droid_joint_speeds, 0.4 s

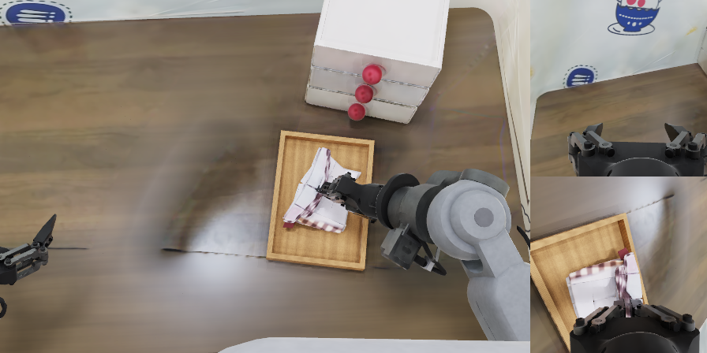R joints 108 -57 -164 117 -62 37 -59, 368 -82 68, 31 51 -80, 31 74 59, 9. L joints 116 -70 -71 -135 -23 32 31, 298 334 214, 79 -21 -57, -25 -97 1, 89. Camera 113 3 1073, 27 0 -96, 1 -100 0

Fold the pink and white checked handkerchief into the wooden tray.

[-0.03, -0.13, -0.01, -0.08, -0.17, 0.05, 0.14, 1.00, 0.00, 0.00, 0.00, 0.00, 0.00, 0.00, 0.00, 0.00]
